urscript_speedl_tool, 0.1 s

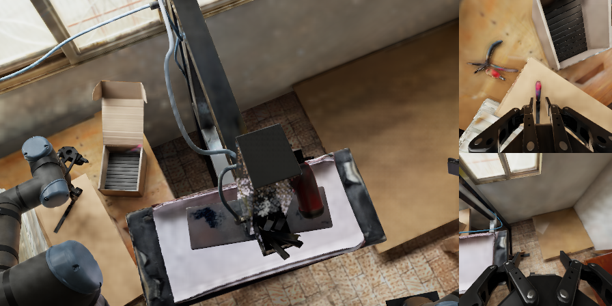R 571 1025 340, -6 88 47, 99 -2 17, 88. L -528 1458 351, 0 98 -20, 91 -8 -42, 30. Camera 1587, 0 95 33, 100 0 0

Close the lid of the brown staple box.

speedl(in_tool([0.000, 0.000, 0.000, 0.00, 0.00, 0.00]), a=5) # right
rq_move(0) # right
speedl(in_tool([0.000, 0.000, 0.000, 0.00, 0.00, 0.00]), a=5) # left
rq_move(167) # left
